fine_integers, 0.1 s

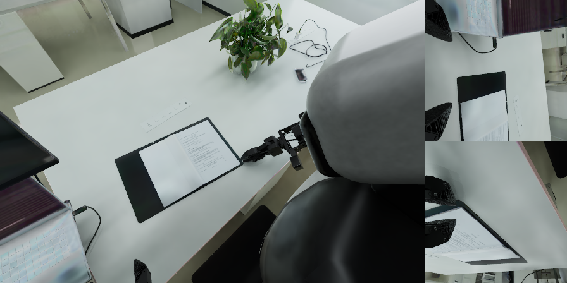R 330 -202 28, 43 70 -57, 30 49 82, 20. L 270 345 254, 79 -20 -57, -26 -97 -2, 92. Camera 115 178 798, 41 -37 -83, -67 -75 0
32957,-20163,2782,7071,24818,12913,2048,27023,34456,25372,26747,-3652,13947,9240

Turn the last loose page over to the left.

33276,-19668,2320,7061,24834,12897,2146,27023,34456,25372,26747,-3652,13947,9240
